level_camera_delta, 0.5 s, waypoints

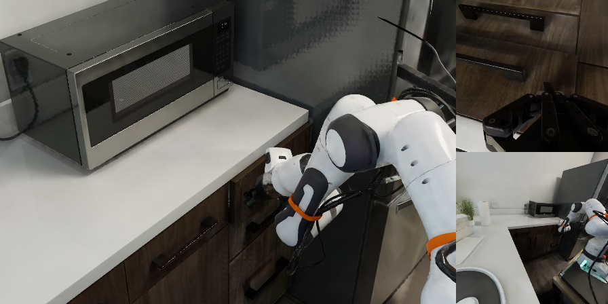R 58 1013 1301, -39 69 60, -63 27 -72, 0. Camera 909, 0 56 83, 100 0 0

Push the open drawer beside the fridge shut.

R478501516503496500501
